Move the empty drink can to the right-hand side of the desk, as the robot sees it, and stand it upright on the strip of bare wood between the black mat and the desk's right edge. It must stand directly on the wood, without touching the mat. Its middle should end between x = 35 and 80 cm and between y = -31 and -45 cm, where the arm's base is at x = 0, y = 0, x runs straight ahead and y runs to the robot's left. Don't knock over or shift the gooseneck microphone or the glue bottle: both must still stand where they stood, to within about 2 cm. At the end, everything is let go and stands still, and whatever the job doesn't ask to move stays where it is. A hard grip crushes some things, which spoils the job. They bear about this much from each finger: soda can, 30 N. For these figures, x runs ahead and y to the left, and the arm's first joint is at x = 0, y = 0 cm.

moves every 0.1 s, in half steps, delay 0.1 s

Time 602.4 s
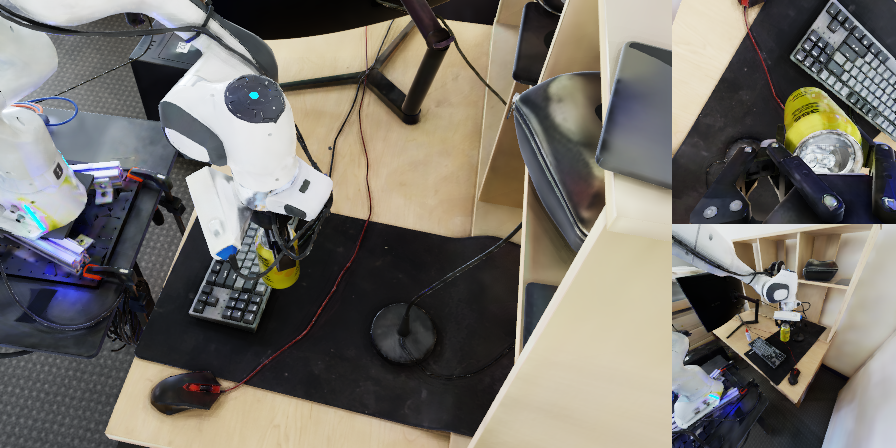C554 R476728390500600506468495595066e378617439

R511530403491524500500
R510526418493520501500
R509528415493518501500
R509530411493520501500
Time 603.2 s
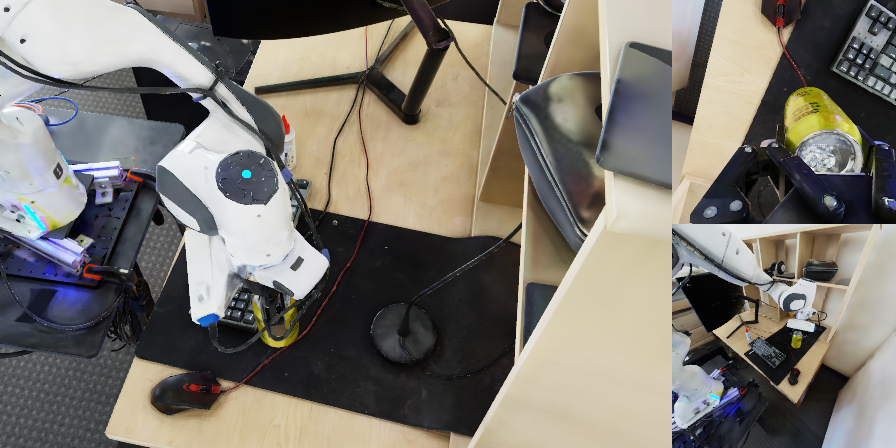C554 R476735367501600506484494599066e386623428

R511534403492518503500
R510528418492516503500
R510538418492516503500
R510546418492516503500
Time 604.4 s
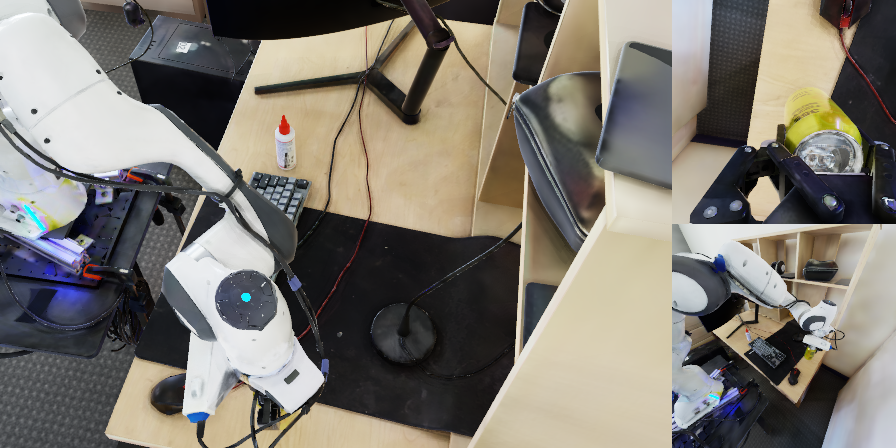C554 R477756343501600507500493600066e396638412

R508538479490508502500
R507534481490506502500
R505528482490506502500
R504520484492504503500
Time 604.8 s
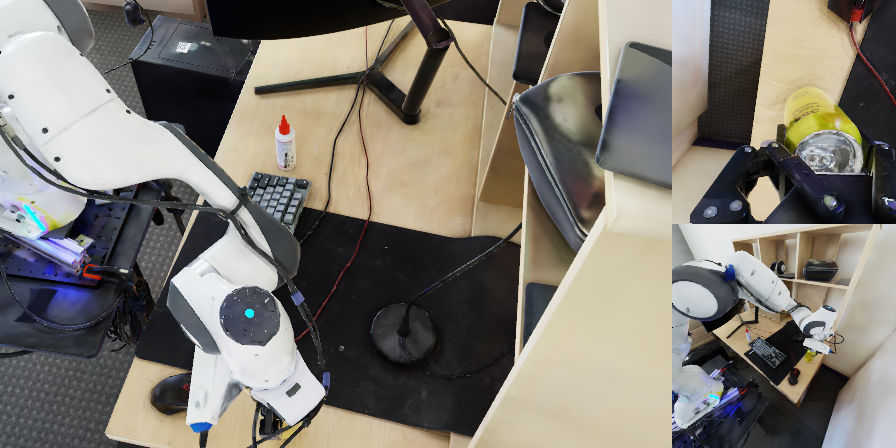C554 R477761342502600507502493600066e398641410

R504518484492504503500
R503518486492504503500
R503522486490504502500
R503522486490504502500
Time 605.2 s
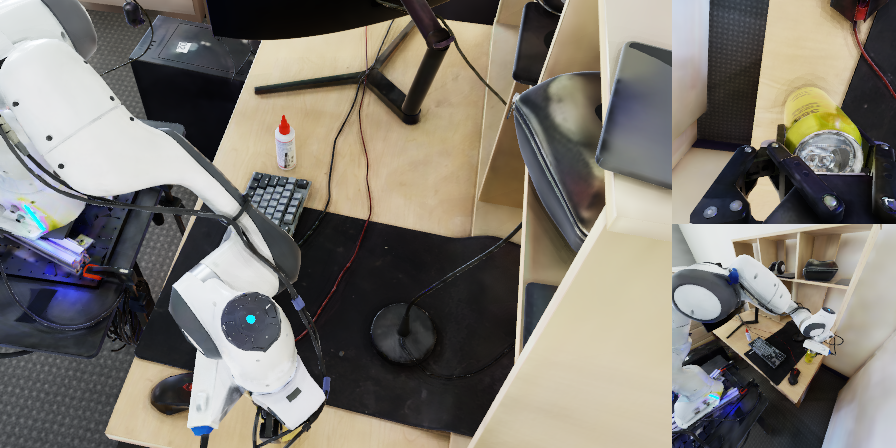C554 R477764342502600507503493600066e398642409

R503518486490504502500
R502512487492504503500
R502506487492504503500
R501506489492504503500
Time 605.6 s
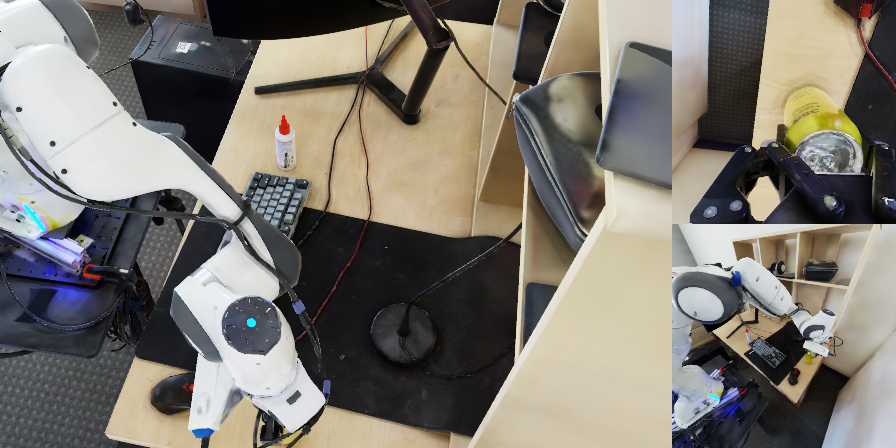C554 R478765341502600507504493600066e399643409

R501506489492502503500
R501506489492502503500
R500506491492502503500
R501506494
R501504498
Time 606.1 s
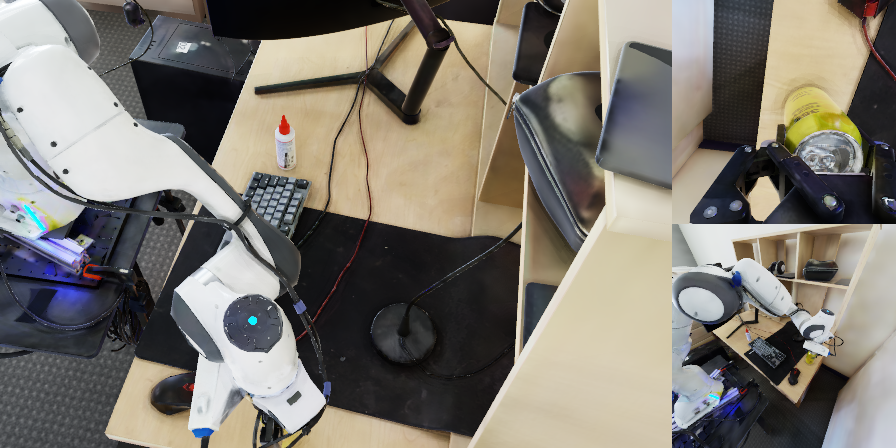C554 R478765340501600503505497600066e399643409

R500504500
R499504502
R497504501
R497504501
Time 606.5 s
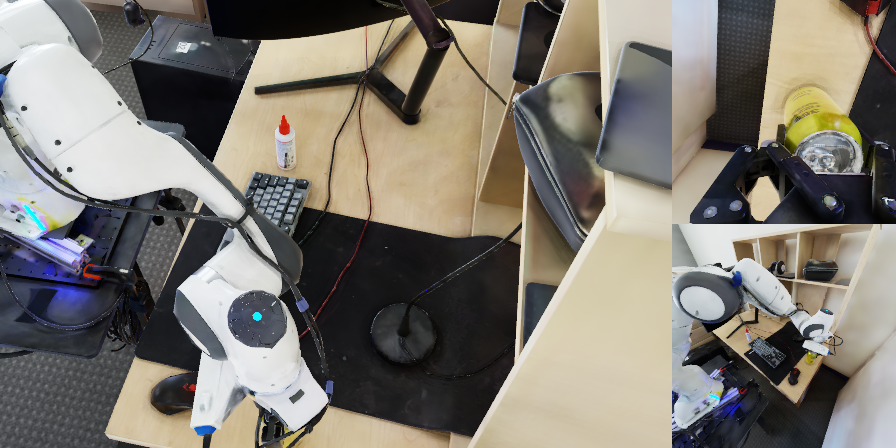C554 R478765340501600502505498600066e400643409

R497504501
R497504501
R497504501
R497504501
R497504501
R497504501500500500522
R497504501500500500522
R497502501500500500519
R502492501501500498510
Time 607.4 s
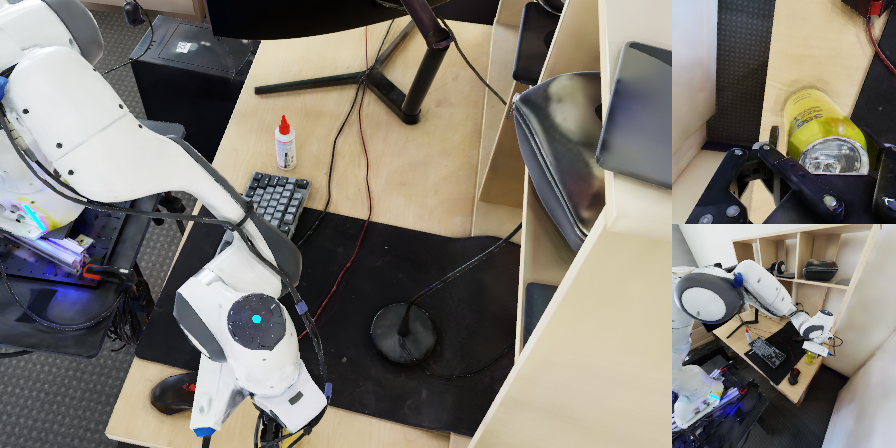C554 R477768340500600503505497600087e400644409

R504484502
R504480502
R504482502
R503484504
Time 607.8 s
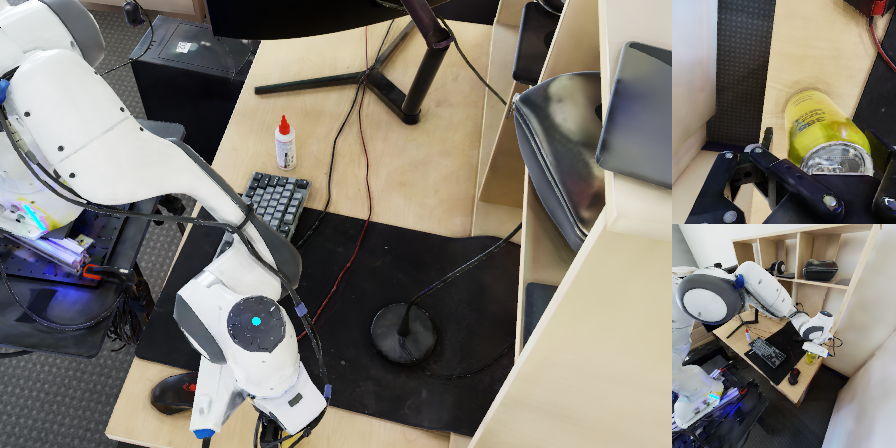C554 R478767339501600502505498600088e400644409

R500488504
R499494506
R496500507
R495502509
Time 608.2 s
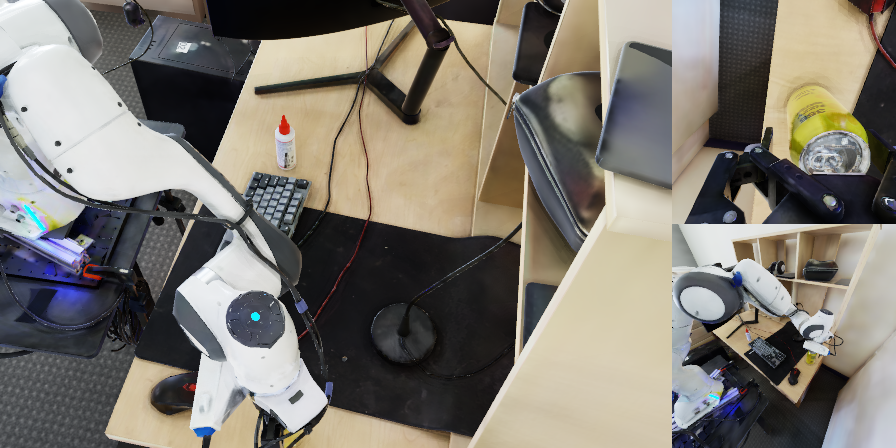C554 R478766339502600502505498600088e399643410

R495454506
R496406504
R496364503
R499338502
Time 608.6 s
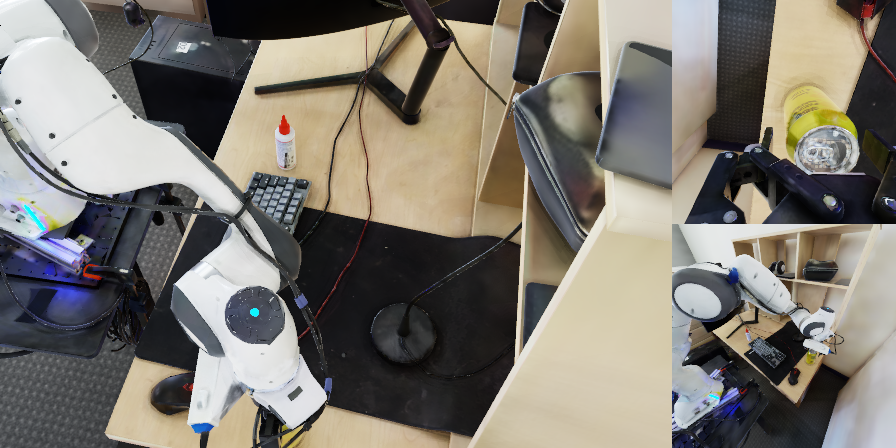C554 R477754340501600503505497600088e396638412

R502378501
R504432502
R504482500
R505510498
